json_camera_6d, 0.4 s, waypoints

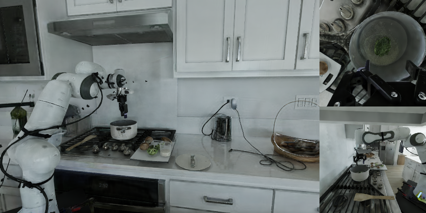R -268 77 1345, 6 98 17, -46 -13 88, 77. Camera 496, -1 -99 -16
{"arm": {"position": [-0.268, 0.077, 1.345], "rotation": [-0.888, 0.129, -0.441, -0.456, -0.125, 0.881], "gripper": 0.077}}

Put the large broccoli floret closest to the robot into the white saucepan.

{"arm": {"position": [-0.273, 0.079, 1.347], "rotation": [-0.882, 0.085, -0.464, -0.472, -0.133, 0.872], "gripper": 0.076}}
